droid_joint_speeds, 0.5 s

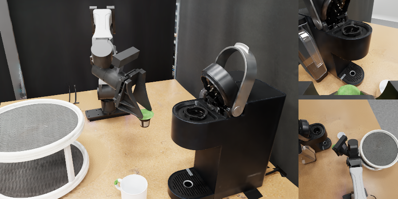R joints -13 78 57 -11 -47 -21, 382 28 215, 73 58 -36, 60 -80 -5, 41. Camera 1026 -206 603, -83 32 -45, 35 93 1

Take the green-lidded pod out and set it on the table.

[-0.14, -0.18, -0.54, 0.36, 0.01, 0.01, 0.58]
